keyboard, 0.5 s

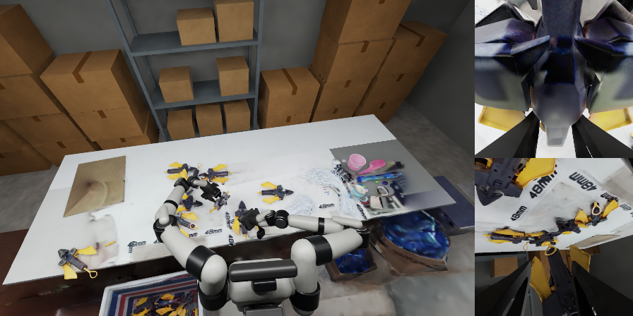R 1 1031 441, -62 67 41, -67 -17 -73, 42. L -125 1025 536, 56 76 -33, -65 15 -75, 32. Camera 1234, -2 77 64, 100 2 0

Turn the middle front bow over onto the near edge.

R> a7 r53 w8 i10 q17 j8 L> d36 r51 s38 k17 q14 l15 x17
